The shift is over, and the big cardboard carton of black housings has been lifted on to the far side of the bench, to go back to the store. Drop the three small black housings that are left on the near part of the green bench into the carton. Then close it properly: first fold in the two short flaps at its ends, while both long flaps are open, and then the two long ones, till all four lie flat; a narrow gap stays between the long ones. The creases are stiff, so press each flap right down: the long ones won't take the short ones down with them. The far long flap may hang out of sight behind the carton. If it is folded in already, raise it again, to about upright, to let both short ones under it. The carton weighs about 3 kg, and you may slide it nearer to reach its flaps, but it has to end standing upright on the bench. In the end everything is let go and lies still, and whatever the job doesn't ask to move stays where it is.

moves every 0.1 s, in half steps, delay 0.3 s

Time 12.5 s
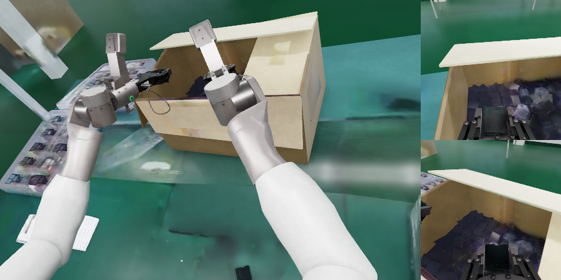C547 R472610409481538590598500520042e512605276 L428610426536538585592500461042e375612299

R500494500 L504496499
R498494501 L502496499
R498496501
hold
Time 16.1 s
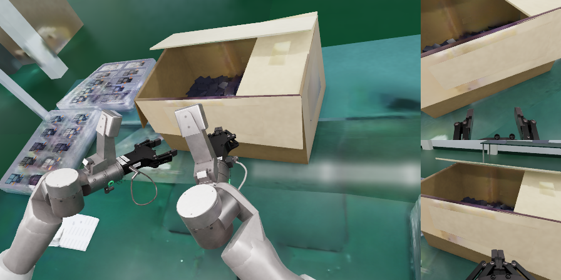C547 R471616359500530595600499500000e521633246 L431628363555550566575505434061e339617265

R516524463502508499500 L514538458496512508500
R514524464502508499500 L516536457496512506500
R519524460506510500500 L521542447494514506500
R519532454504510501500e499518439 L522550438494518508500
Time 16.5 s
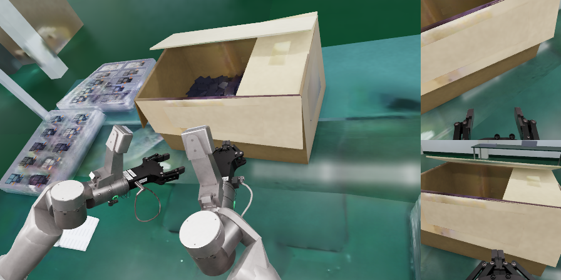C547 R475620350507527596600499493000e523636237 L435636353559555559567506426061e335614263

R514526466502506499500e493516452 L515536455496512506500
R515530468503506501500 L515536455494512506500
R521532466504508501500 L519540448494516506500
R523542459504506499500 L522548438494518508500
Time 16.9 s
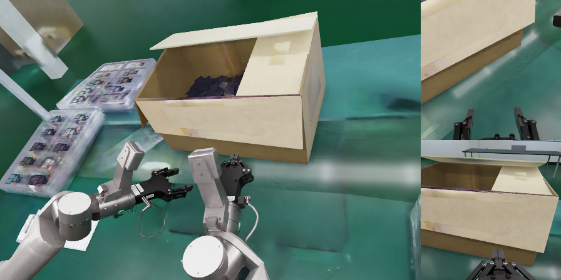C547 R478624344513523596599499486000e524638230 L438642344562558552560506421061e333612261

R516530470 L513536456496512506500
R515536476504502499500e508502453 L517536455493512504500
R518538477508502499500e511500450 L519540448494514508500
R523558474506500498500 L524546438494516508500
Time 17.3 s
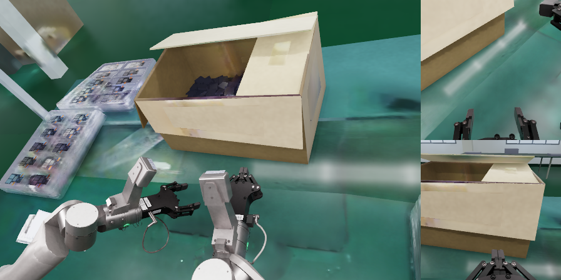C547 R482630337518520596598500482000e526639221 L442649335565562544552506415061e332611261

R517542482 L519530456495512504500
R517542486503498497500 L517532455495512504500
R519544486508498498500 L520538450496516506500
R524560484505496496500 L524546438494518506500
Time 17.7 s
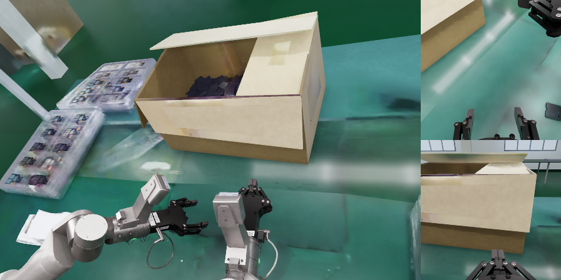C547 R486637333518515597598501481000e529639213 L445657325565567536544505410061e332611261

R515544489 L516532459496512506500
R516542491503496497500e508494479 L516534457494512506500
R516544491510494497500e508494479 L518540450496514506500
R524560488507496496500 L522544443494516506500
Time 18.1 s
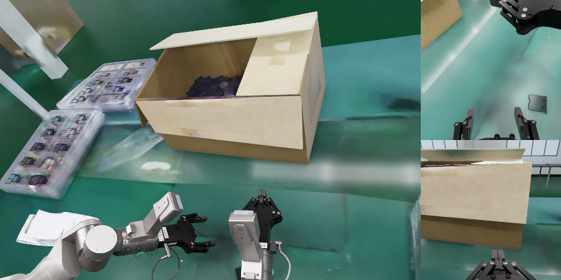C547 R489645331516511598599501483000e534637209 L449663316566570527534504406061e333612261

R517544493 L516534457494512506500
R513536494503496497500 L512526467495510504500
R511528494506494498500 L511526469497508503500
R513532494 L511526469497508503500
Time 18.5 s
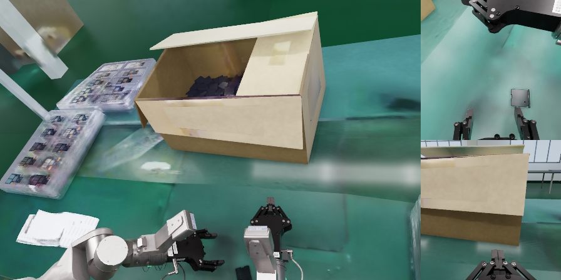C547 R492654330514505599599501486000e536635206 L453670306566573519525502403061e335614262

R509524495502498499500 L509522474497508503500
R505520496 L506518479497506503500
R505518496501498497500 L505514484
R503514497 L504512486499504503500
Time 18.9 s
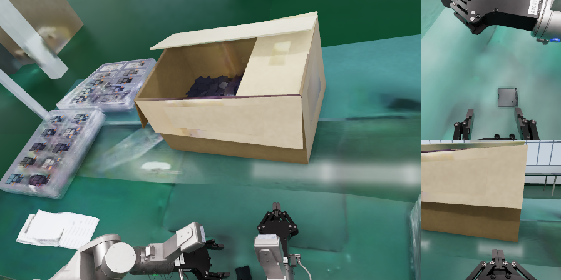C547 R494659329511502599599501489000e537635205 L455675300565575513519501402061e337616263

R503512497502498499500 L502512487
R503512497 L503512489499504503500
R503512497501498497500 L503514489
R501508497 L501510491499502503500
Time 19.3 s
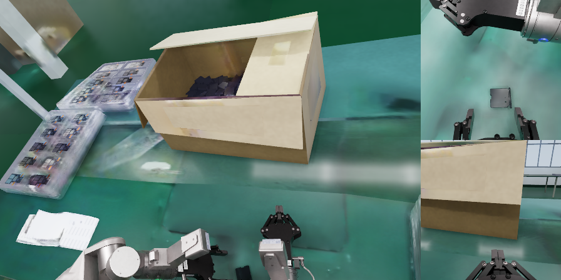C547 R495662328510501599599501490000e537635205 L456677297565575511516500401061e338617263

R500504500 L500506494
L499504498
hold
hold
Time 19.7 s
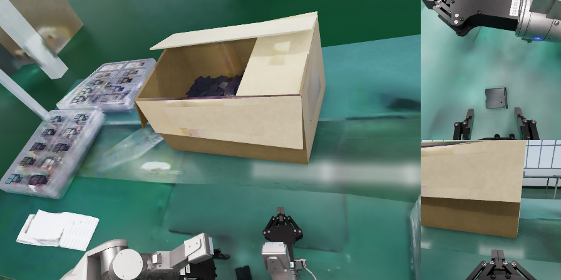C547 R496664328510500600600500490000e537635205 L457678296564576509515500401061e338618263

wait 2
L504506499
L508508499
L513510500
L511510501
L511510501
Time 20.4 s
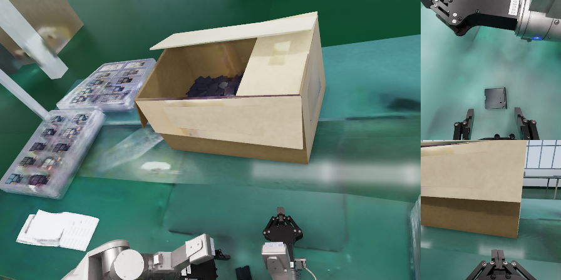C547 R496664328509500600600500491000e537635205 L458679295564576509515500401061e339618264

L511508501
L513508500
L513508500
L511510501
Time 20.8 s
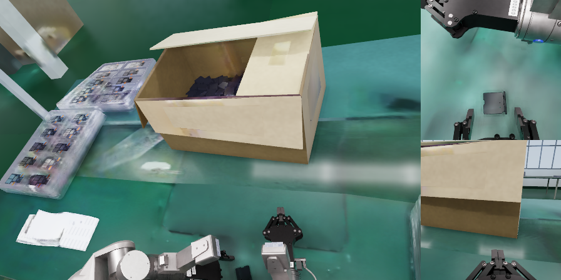C547 R496664328509500600600500491000e537635205 L460681295564576509514500401061e341620264

L511510501
L511510501
L513508500
L509510501
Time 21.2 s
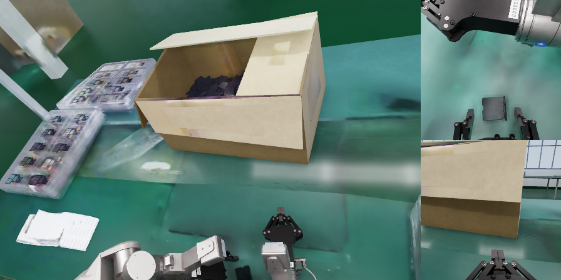C547 R496664328509500600600500491000e537635205 L462683295564577509515500401061e343622264

L508512499
L507514502
L506512500
L504512501
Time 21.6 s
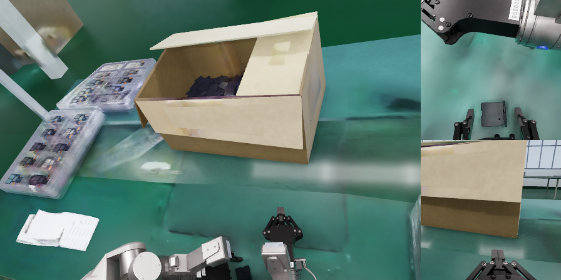C547 R496664328509500600600500491000e537635205 L464685295564577509515500401061e345624265

L502514499
L500516500
L500516500
L500500500
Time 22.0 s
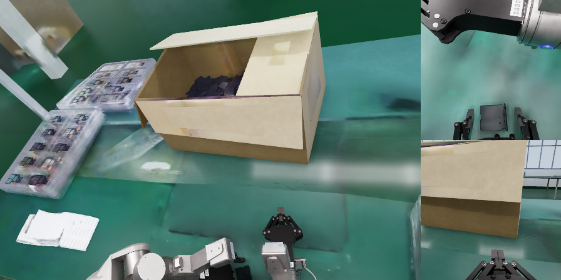C547 R496664328509500600600500491000e537635205 L465687295564576509514500401061e347625265

L500500500500500500500
hold
hold
L497504499500500500491
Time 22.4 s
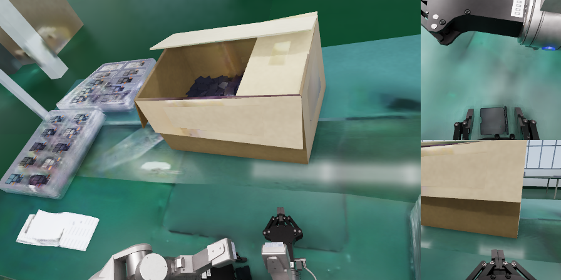C547 R496664328509500600600500491000e537635205 L466687295565576509514500401061e347625265

L497506499500500500491
L497506499500500500467
L496506501501500502471
L496506501499500503482
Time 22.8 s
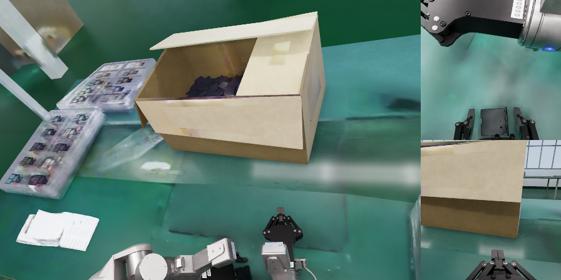C547 R496664328509500600600500491000e537635205 L467687296565575509514500401054e347625265

L496506501499500503487
L496506501501498502487
L496506501501498502487
L496504499
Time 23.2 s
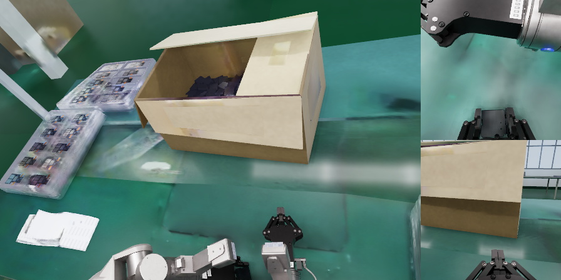C547 R496664328509500600600500491000e537635205 L467687295565575509514500401039e347625265

L496504499
L496506499
L496506499
L496504499
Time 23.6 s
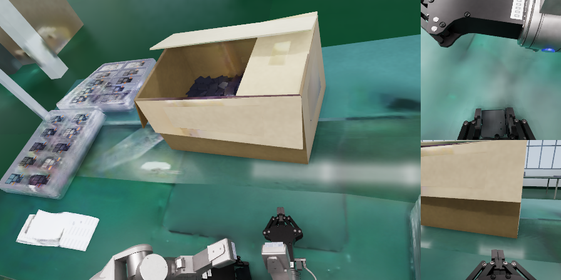C547 R496664328509500600600500491000e537635205 L467687296565575510514501401039e347625265

L496504499
L496506499
L496506499
L497468509
L497430522500498500490
L503400554507490489490
L498400574510484484490
L491408585510478484490
L489412590512476484490
L489412590511476482490
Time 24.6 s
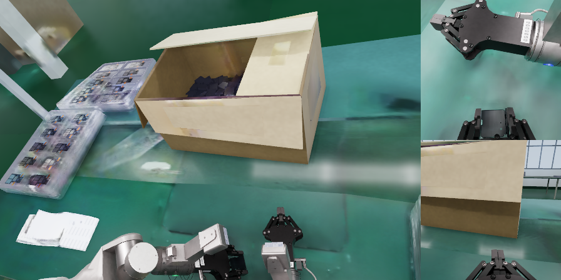C547 R496664328509500600600500491000e537635205 L466673303567573515520501402039e346624266

L488412592511476482490
L488412592512474484490
L489410590511474482490
L490410587511476482490
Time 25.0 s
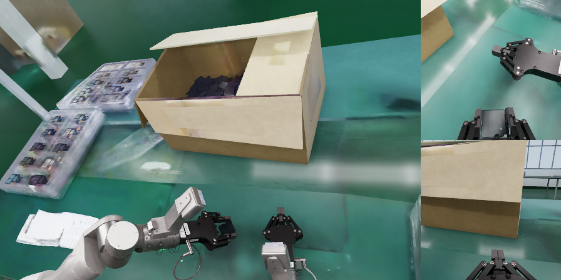C547 R496664328509500600600500491000e537635205 L463657321571564531537505407039e345624265

L489410590511476482490
L489410592511476482490
L488410594513476481490e531510524
L488410592513476481490e533508529
